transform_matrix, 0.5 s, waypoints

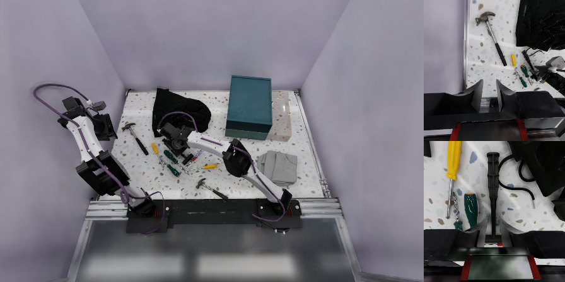R 297 187 22, 30 35 -89, 76 -66 0, 33. L 289 469 195, 43 -3 -90, 19 -97 12, 30. Camera -173 12 964, 49 0 -87, -1 -100 0
right matrix: 0.583 0.756 0.299 0.297 0.672 -0.655 0.345 0.187 0.457 0.000 -0.890 0.022; gripper: 0.033
left matrix: 0.881 0.188 0.435 0.289 0.221 -0.975 -0.027 0.469 0.419 0.120 -0.900 0.195; gripper: 0.030

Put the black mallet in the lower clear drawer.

right matrix: 0.585 0.755 0.297 0.296 0.670 -0.656 0.348 0.186 0.457 -0.005 -0.889 0.023; gripper: 0.000
